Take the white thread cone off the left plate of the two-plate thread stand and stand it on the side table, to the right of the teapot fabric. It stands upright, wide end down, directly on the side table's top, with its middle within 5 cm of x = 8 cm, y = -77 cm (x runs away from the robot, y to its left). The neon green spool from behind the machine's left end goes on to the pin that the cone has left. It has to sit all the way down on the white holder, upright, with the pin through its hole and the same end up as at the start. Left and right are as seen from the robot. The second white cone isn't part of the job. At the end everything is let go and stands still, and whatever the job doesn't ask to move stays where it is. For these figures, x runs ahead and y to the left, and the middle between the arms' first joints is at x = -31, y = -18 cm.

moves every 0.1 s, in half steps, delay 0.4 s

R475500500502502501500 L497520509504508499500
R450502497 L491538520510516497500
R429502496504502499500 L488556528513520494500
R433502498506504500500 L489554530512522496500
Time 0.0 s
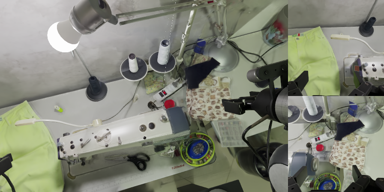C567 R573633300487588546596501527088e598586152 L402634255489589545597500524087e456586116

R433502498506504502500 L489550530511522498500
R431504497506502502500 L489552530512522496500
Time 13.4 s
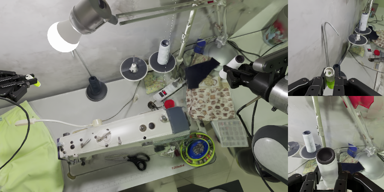C567 R575634329470558576593500537034e616577171 L408643322562553558569499428018e373589167

R557532494 L545498511
R556532496502502501490 L545498511
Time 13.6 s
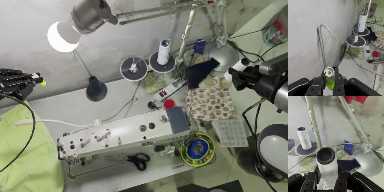C567 R582638329470558576593499537034e617578171 L413643323562553558568499427018e373588169

R558530497 L544498513
R558530497 L544498513500500500490
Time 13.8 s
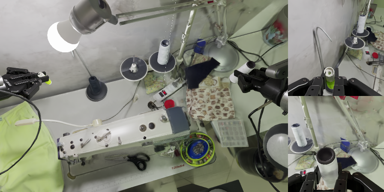C567 R586640329470558576593500537034e619579170 L417643324562553558569499427018e374587170

R556534498502502501490 L545500511
R551538499 L543500511
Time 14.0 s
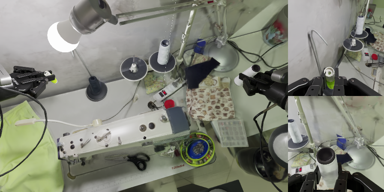C567 R594646328471558576593499536034e621581170 L423643326562553558568500427018e374587173

R553540499502504501490 L542500513
R552546501 L544498513500500500490
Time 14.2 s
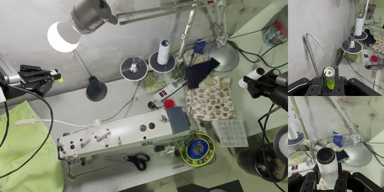C567 R600649328471558577594499535034e623582170 L428643327562553557568500427018e375586175

R546548501 L546498514
R544550503 L542498513
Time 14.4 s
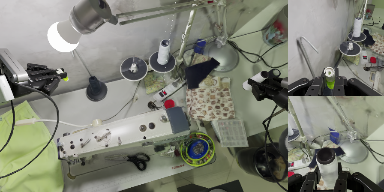C567 R605654327472558577594500535034e625584170 L433643328563553557568500426018e376585178

R541552504 L542498513
R537556504 L544500513500500500490
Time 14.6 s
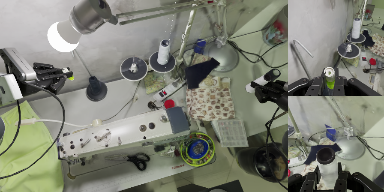C567 R611659327472558577594500534034e627585171 L438643329563553557567500426018e377584180

R533556503 L544500513
R530560504 L543500515
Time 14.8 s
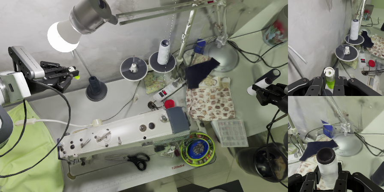C567 R614663326472558577594500534034e629585172 L442643330563553557567500426018e378583182

R526560505 L542498515501500498490
R517554506 L540498514
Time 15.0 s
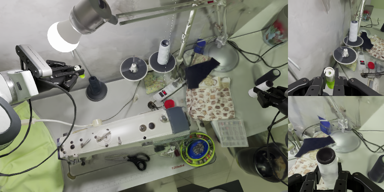C567 R619670326472558577594500534034e634588175 L448643331563553556567500426018e380582186

R513532507 L524498510
R509526503 L516498508
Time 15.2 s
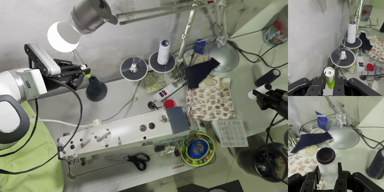C567 R622677326472558577594500534034e638590178 L453643332563554556567500426018e381582189

R508524503 L515498505
R505526504 L519498507
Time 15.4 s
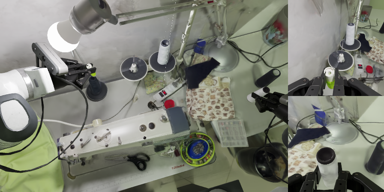C567 R624684326472558577594500534034e642592180 L458643333564553556566499425018e382581191

R506518506 L514498507
R507514505 L508498507
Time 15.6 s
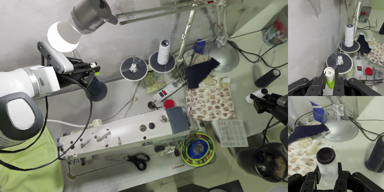C567 R625687326472558577594500534034e645595182 L461643334564553556566499425018e383581193

R505510504 L506498506
R502510505 L509498505
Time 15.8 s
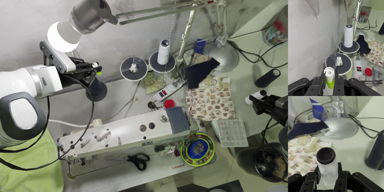C567 R626691326472558577594500534034e646596184 L463643334564553556566499425018e384581194

R502510505 L509498505
R505510504 L507498505
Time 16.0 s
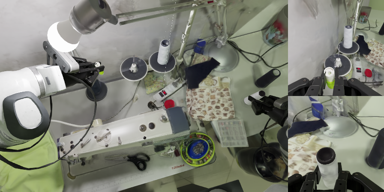C567 R626693327472558577594500534034e648597185 L464643335564553556566499425018e385580195

R505506504 L505498504
R503500503 L501498503
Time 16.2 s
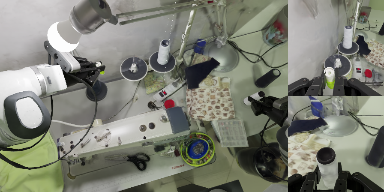C567 R627694327472558577594500534034e648598185 L465643335564553556566499425018e385580196

R501496504
R501496503 L497498503
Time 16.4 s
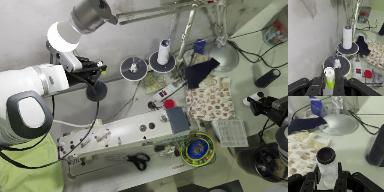C567 R627696327472558577594500534034e649599186 L466643335564553556566499425018e386580196

R501496503 L499498504
hold
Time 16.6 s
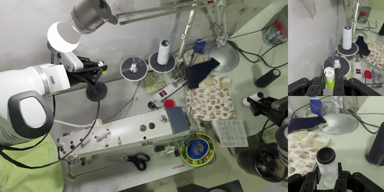C567 R627697327472558577594500534034e650600186 L467643336564553556566499425018e386580197

hold
hold
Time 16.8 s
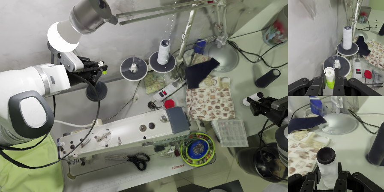C567 R627697327472558577594499534034e650600187 L467643336564553556566499425018e386580197

hold
R500506500
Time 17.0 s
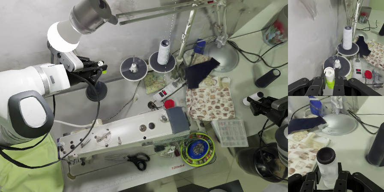C567 R627697327473557577594500534034e650600186 L467643336564553556567499425018e386580197

R500512500
R499512502
R501510503
R501512503
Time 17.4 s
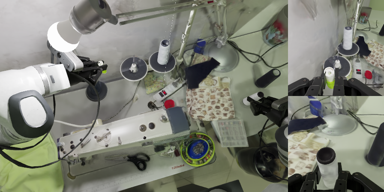C567 R627697327473557577594500534034e650601186 L467643336563553556567499426018e386580197

R500512500
R499512502
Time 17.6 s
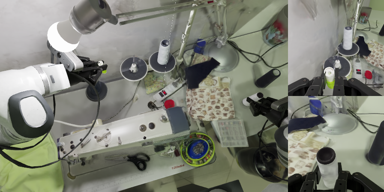C567 R627698327473557577594500533034e651601187 L467643336563553556567499426018e386580197

R500518500
R500500500
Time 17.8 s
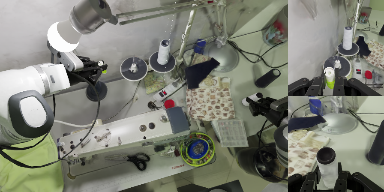C567 R627698327473557577594500533034e651602187 L467643336563553556567499426018e386580197

R500500500500500500490
hold
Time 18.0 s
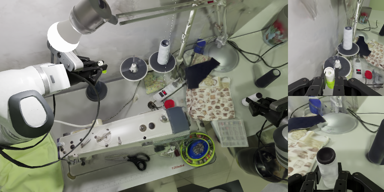C567 R627699327473556578594499533034e652603187 L467643336563553556567499426018e386580197

hold
R500500500500500500536 L520500515
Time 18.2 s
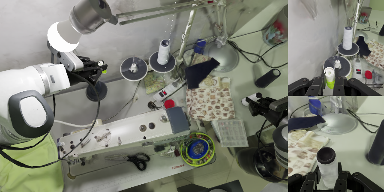C567 R627699328473556578594499533034e652603187 L467643336563553556567499426018e386580197

R500500500500500500536 L539498528
R500500500500500500536 L556498541
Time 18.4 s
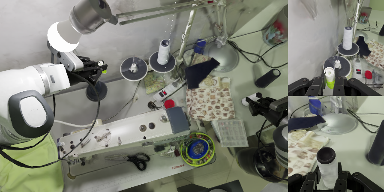C567 R627699328473556578594499533034e652603187 L467643336563553556567499426018e386580197

R500500500500500500528 L553498542
R505486487500500500518 L549498542
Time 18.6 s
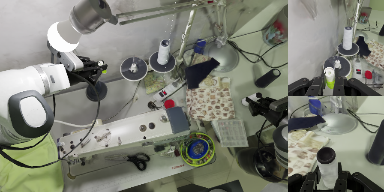C567 R627699327473556578594499533034e652603187 L467643336564553556567499425018e386580198

R509472474500500500508 L549498542
R512462460 L549498541
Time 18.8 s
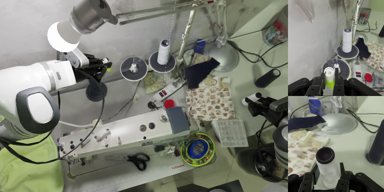C567 R627699327473556578594499533047e652603187 L472643340564553556566499425018e389580202

R510464459 L546498537
R504476476 L527498524
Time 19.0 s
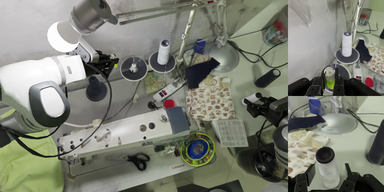C567 R627699327473556578594499533066e651603186 L478643344564553556566499425018e393580207

R505482480 L516500516
R505480480 L507502511
